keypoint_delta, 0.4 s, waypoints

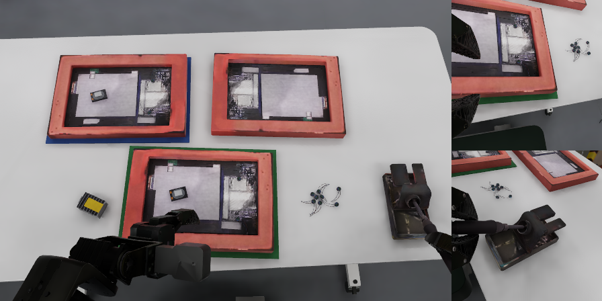R 401 760 139, -42 77 48, 74 59 -32, 19. L -45 789 153, 45 84 29, -3 34 -94, 50. Camera 859, 2 92 39, 100 -2 0

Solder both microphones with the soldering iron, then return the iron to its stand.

R499517528513511496486488508 L500500500500501495501498504
